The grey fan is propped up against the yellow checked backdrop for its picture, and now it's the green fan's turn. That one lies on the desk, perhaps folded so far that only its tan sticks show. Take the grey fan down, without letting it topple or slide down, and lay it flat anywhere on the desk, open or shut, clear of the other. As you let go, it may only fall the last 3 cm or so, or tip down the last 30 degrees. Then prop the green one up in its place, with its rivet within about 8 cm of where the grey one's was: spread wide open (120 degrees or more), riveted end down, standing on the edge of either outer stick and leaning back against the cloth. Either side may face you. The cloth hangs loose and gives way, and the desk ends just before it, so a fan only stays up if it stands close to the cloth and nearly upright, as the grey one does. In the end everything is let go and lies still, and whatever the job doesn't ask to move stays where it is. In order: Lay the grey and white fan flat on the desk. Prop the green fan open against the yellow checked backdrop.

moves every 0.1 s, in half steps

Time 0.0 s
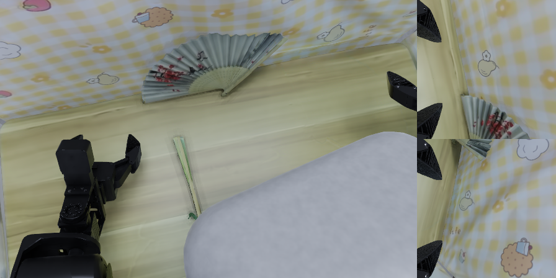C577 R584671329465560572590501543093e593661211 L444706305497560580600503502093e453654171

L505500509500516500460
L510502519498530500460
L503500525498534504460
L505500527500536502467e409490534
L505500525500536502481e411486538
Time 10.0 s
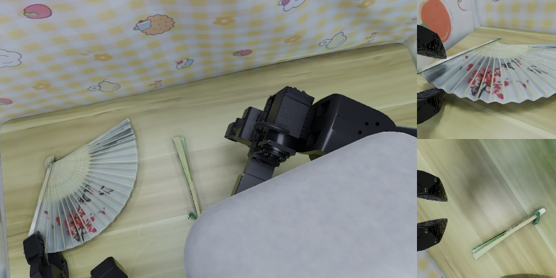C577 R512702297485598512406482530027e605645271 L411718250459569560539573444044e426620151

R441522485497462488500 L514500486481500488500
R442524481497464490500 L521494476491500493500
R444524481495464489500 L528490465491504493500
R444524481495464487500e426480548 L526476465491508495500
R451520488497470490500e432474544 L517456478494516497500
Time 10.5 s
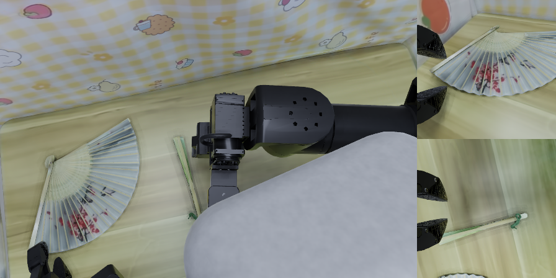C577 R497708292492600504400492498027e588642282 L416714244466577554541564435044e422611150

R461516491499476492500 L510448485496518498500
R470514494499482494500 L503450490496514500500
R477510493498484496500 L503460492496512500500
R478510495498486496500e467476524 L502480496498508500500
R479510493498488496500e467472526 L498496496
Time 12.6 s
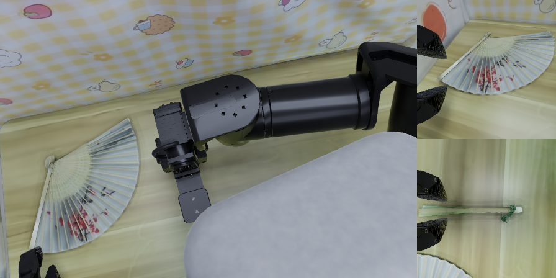C577 R485714288500600500404500473027e568633291 L417706242472578556535562430044e420597148

R501526490
R501522490
R501518492
R500514496
R500512496
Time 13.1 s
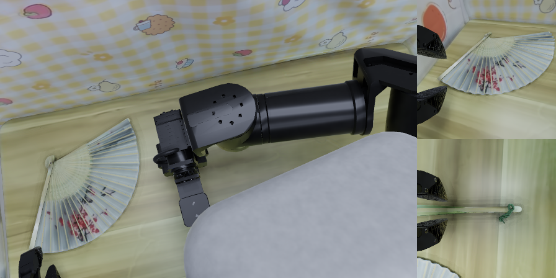C577 R485719286500600500404500473027e568635290 L417706242472578556535562430044e420597148

R500512498
R500514498
R502514498
R502510496
R500504496
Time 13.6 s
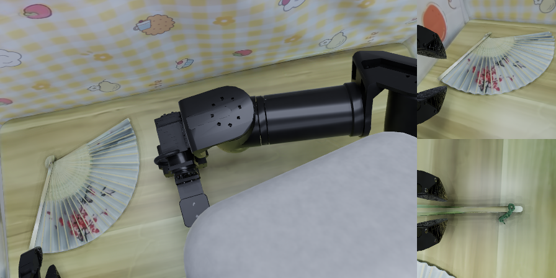C577 R485721286500600500404500473027e567636290 L417706242472578556535562430044e420597148

hold
R500502498500498500473
R502502498500500500473
R500502500500500500483
R500502500500500500491
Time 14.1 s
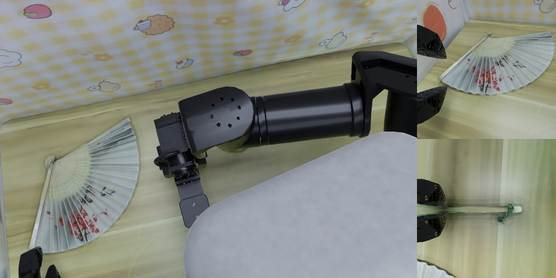C577 R485721286500600500404500472010e567635290 L417706242472578556535562430044e420597148

R502502500500500500491
R502502500500500500491
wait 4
R500494500500500500508
R500486500
R502484502500484500500
R503488506500470502500
R505494511500466500500
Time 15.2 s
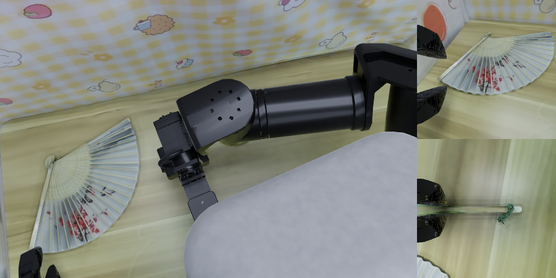C577 R485719286500600500409500458011e567633291 L417706242472578556535562430044e420598148

R507496509500466498500
R505496507502466500500 L520500515499494488495e515518494
R507496505502464500500 L541500529499488478495e519538494
R510496501502464500500 L547496542501484474495
R510496501502466500500 L550498540501484474495
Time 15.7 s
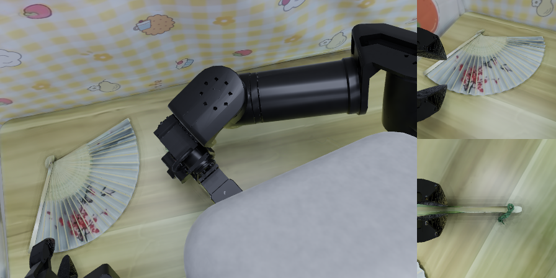C577 R488719285500600499428500431011e564627295 L425706247480583552550555433039e423605147

R512498499502464500500 L552498540501486474495
R514498498502464500500e492494501 L554498539499486474495
R517496496502466498500e494498499 L552498540499486474495
R513496489500466500500 L553498543501486472495e529566511
R516496488500464502500 L552498540501486472495e535566512
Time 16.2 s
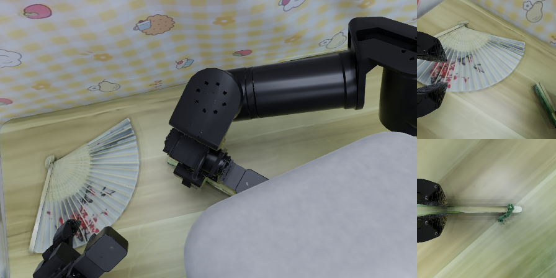C577 R492719283500600500454500411011e562625295 L437706256494587549569539439031e427620151

R520496488500464500500 L550498538501484474495
R513508493500480500500 L550498540501486474495
R502518502 L554500539499486472495
R505514511500512500500 L550504538499486474495
R510506519500524500500e525520493 L552506540501486474495
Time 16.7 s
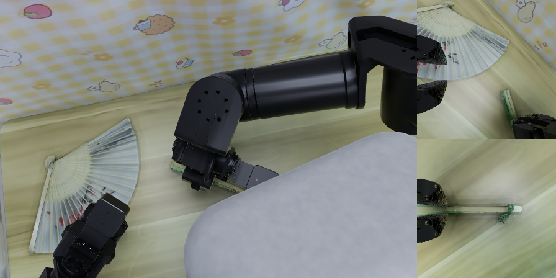C577 R495721283500600501460501408011e563625296 L450707265508587548584520450024e435636157

R515506526500530500500e533522492 L550510538499486474495
R516504522498532500500 L550512536499486474495
R518504522498530500500 L550512536499486476495e559550531
R518504520498530500500 L550514534499486474495e561546531
R518502520500530500500 L552514536499486474495
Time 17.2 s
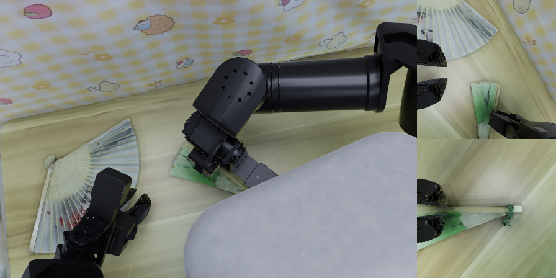C577 R499722290500600500436501423011e571629294 L462711273522584549592499461016e447649165

R520502518500530500500 L546514536499486476495
R520502518500530500500 L548514536499486474495
R522502519500528500500 L548516534497486473495
R522502515500526500500 L541514531499488478495
R523502513500524500500 L535510526498490480495
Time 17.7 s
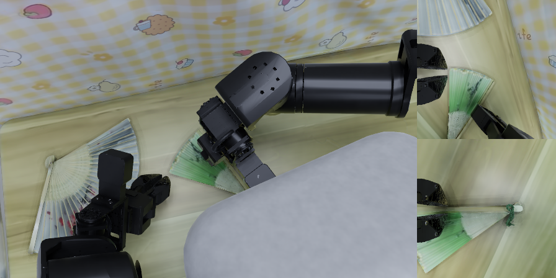C577 R503723294500600501419500442011e580631293 L474714282534579551593479471007e459656173

R519502510498518500500 L528510521498490484495
R513502506498510500500 L514504514499494492495e499506510
R511502505500508498500 L515504510499496492500e489502505
R513502506500510498500 L507506509501496494500
R513502506500510500500 L511506509501496494500
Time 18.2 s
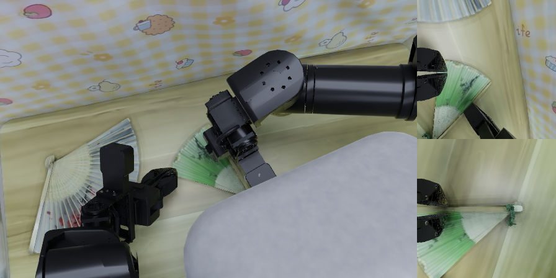C577 R506723296500600500413500450011e583632292 L478715285538576552592470476000e462657176

R512502503500508500500 L511506505499496494500
R510504503500506498500 L509504505499496494508e491504505
R510504503500506498500 L509502507e483502504
R510502503500506498500 L502504504498498498500
R510502503500506498500 L507504505498498496500
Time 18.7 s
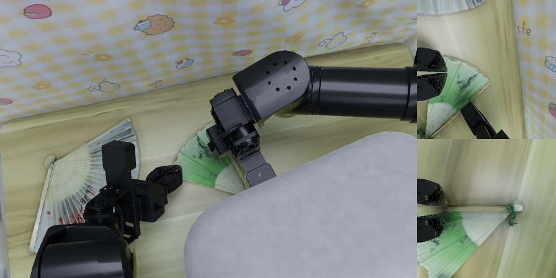C577 R507723297500600500411500455011e585633291 L481716287540575553592466479000e462658177

R510502503500506500500 L506504503
R508502503 L504502500e488500501
R506502501 L504500500e486500498
R504502500 L496502500
R504502500
